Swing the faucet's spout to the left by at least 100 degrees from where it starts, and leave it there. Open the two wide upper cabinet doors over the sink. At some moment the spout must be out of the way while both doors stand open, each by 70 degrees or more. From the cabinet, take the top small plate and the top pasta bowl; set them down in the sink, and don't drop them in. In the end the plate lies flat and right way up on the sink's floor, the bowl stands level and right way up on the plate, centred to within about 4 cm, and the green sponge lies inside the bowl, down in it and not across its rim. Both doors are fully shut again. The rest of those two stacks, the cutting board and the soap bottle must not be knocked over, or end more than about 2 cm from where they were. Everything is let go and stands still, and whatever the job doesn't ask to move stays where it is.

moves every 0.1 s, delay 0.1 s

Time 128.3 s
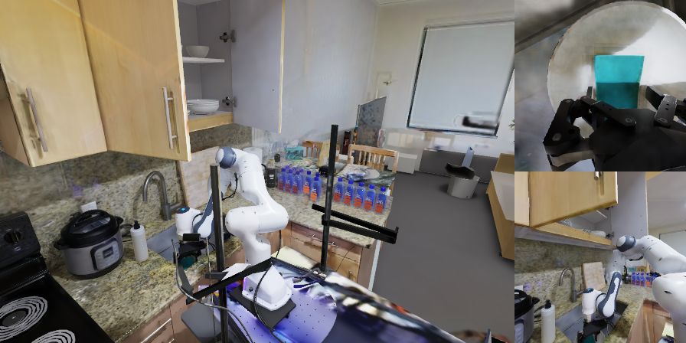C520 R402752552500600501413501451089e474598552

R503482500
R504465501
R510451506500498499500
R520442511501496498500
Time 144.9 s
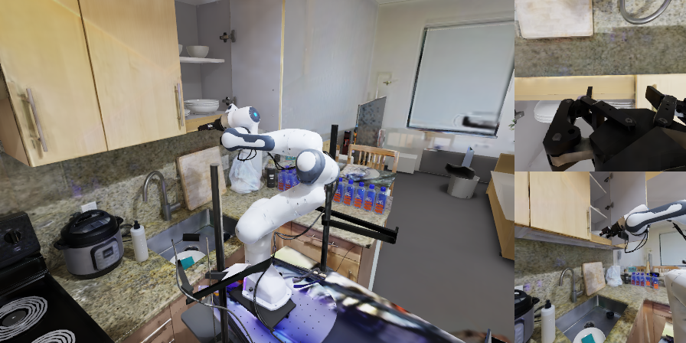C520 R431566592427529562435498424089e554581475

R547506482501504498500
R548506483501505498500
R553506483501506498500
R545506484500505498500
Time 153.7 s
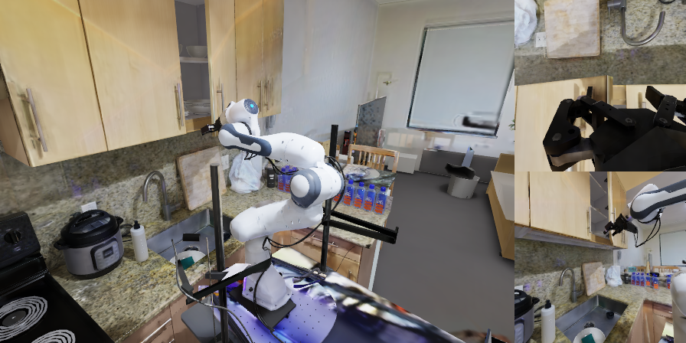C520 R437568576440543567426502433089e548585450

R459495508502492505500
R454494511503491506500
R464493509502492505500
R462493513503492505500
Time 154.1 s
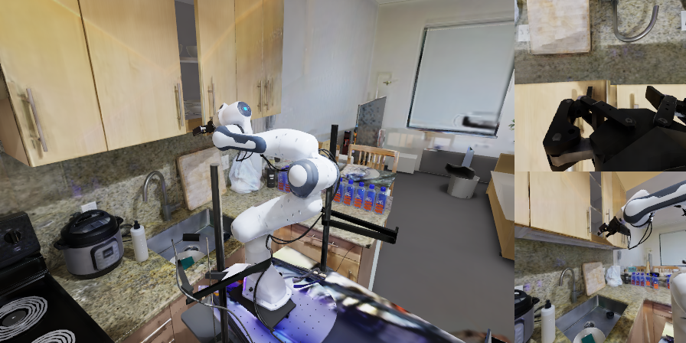C520 R426569577435541563430500428089e546579458

R460492515504491505500
R458491516504490506500
R467492513503492505500
R470492512503492505500
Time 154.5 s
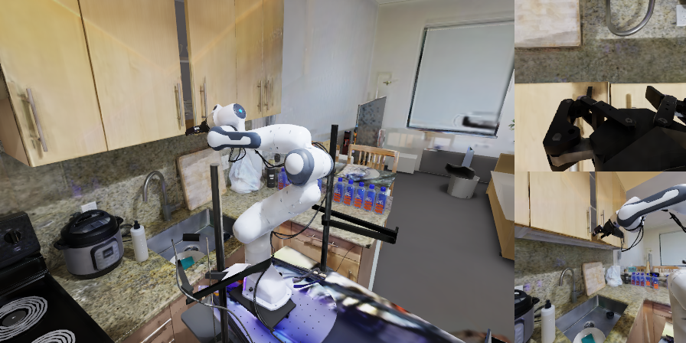C520 R415570581429538559436500423089e543574468

R474491511503493504500
R477490510504493505500
R481490508503494504500
R483490507503495504500
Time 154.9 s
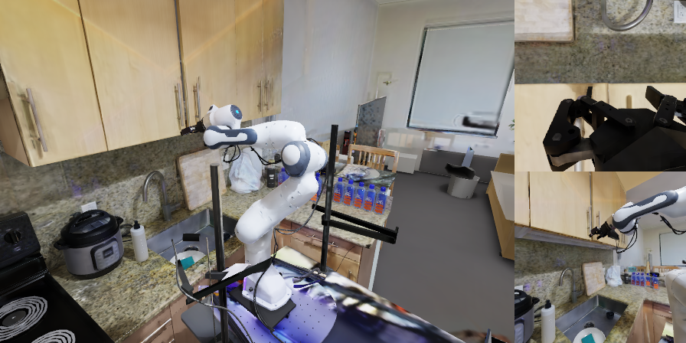C520 R408570585425536555441500419089e541570477

R486490505503496504500
R487490504503496504500
R490491502502497504500
R492492501502497504500
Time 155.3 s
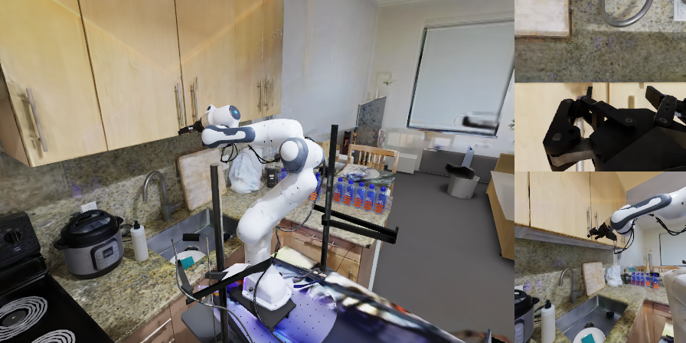C520 R405570587423535553444500417089e540569482

R493492501502497504500
R493492501502497504500
R493492501502497504500
R493492501502498504500
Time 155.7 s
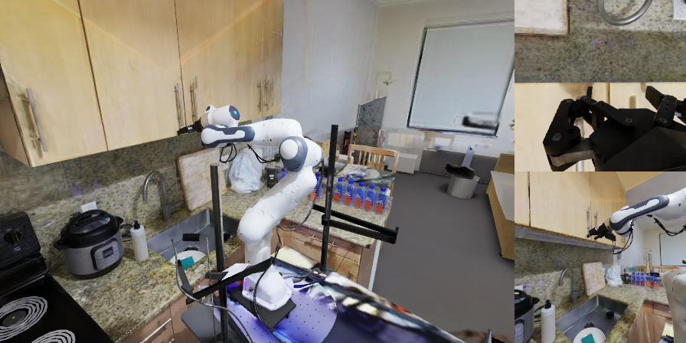C520 R403570588422534552445500417089e540569484

R492492501502498503500
R494492500502498503500
R494492500502498503500
R494492500502498503500
R494492500502498503500
R494492500502498503500
R494492500502498503500
R494492500502498503500
R494492500502498503500
R506490491502498503500
R518487482502498503500
R528485474502498503500
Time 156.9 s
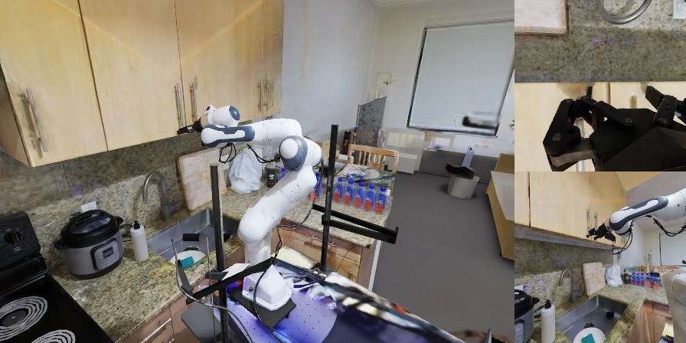C520 R403569589421533551445499416089e540569485

R530488472501498502500
R531489470
R528491471
R525491473
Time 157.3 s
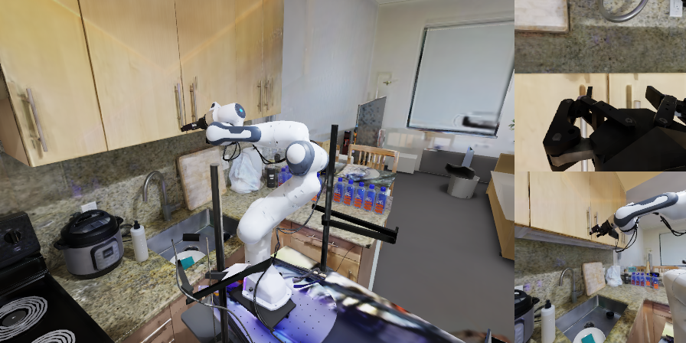C520 R410565585420532551446499416089e545573481

R521493476
R518494479
R515496482
R513497484
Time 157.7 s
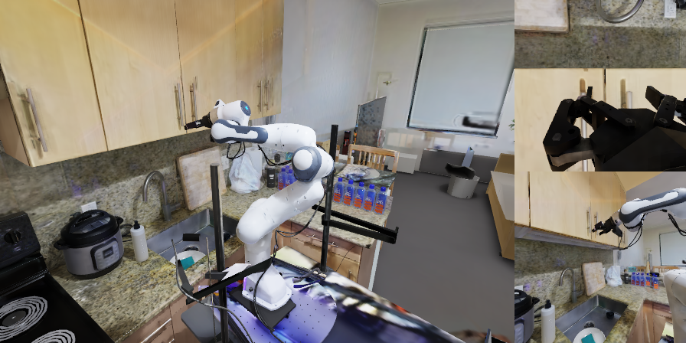C520 R415562580420532551446499416089e550577477

R512498485
R512498486
R512498486
R511498487
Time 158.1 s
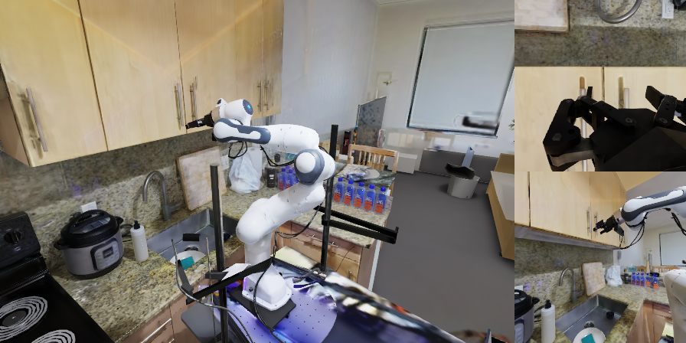C520 R417560579420532550447499415089e552578476

R509500489
R507501490
R505502491
R505502492
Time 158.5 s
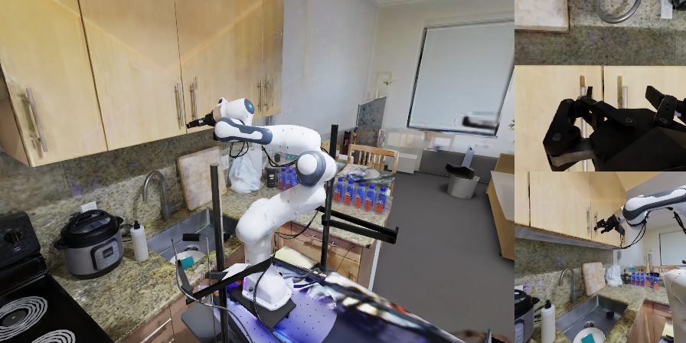C520 R418560578420532550447499415089e553579475

R505502492
R505502493
R504501495
R502501497
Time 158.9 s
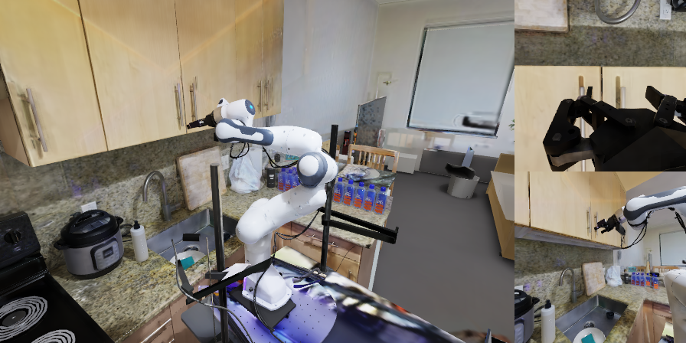C520 R419560576419531550447500415089e554581474

hold
hold
R499499501
R499499502
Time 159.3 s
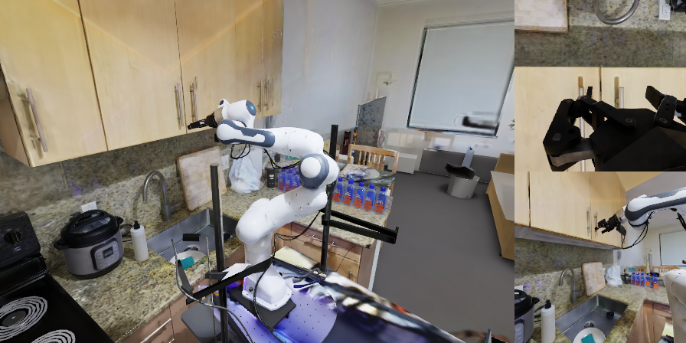C520 R420560575419531550447499415089e555582474

R499499502
R499499502
R499499502
R499499502
R499499502
R499499502
R499499502
R499499502
R499498502
R500498501
R500498501
hold
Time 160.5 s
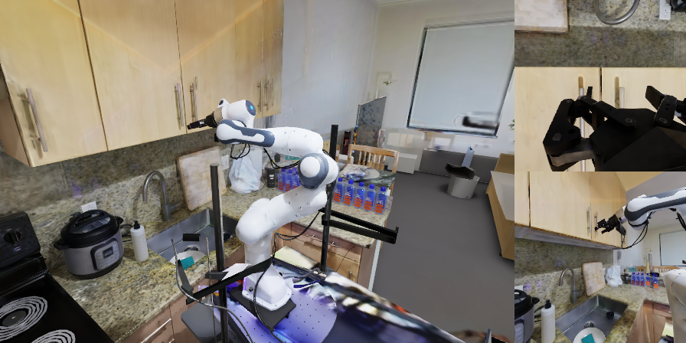C520 R420560576419531550447499415089e554581474

hold
hold
hold
hold
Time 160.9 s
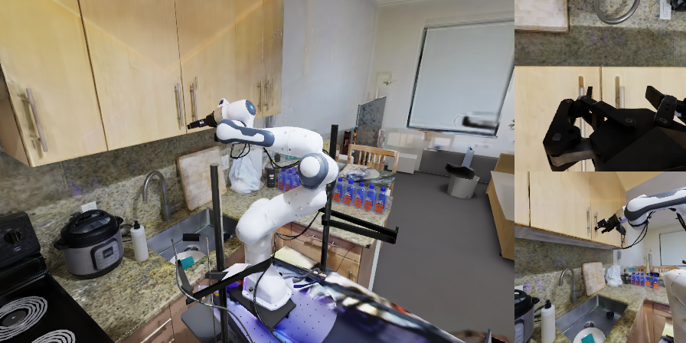C520 R420560576419531550447499415089e554581474

hold
hold
hold
hold
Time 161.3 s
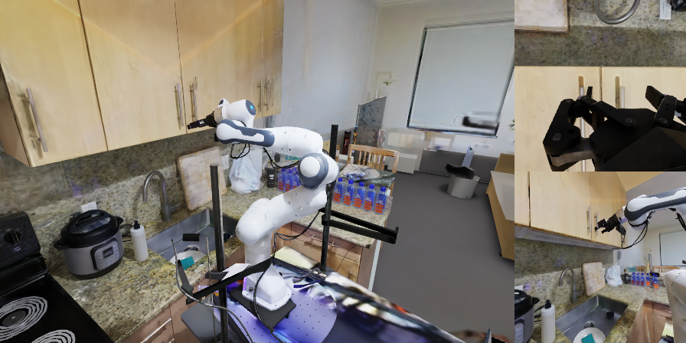C520 R420560576419531550447499415089e554581474

hold
hold
hold
hold
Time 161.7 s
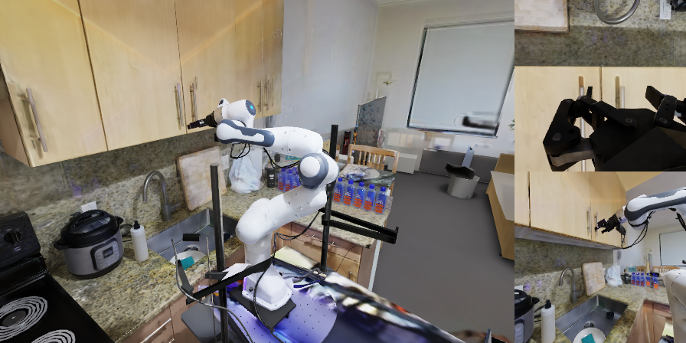C520 R420560576419531550447499415089e554581474

done
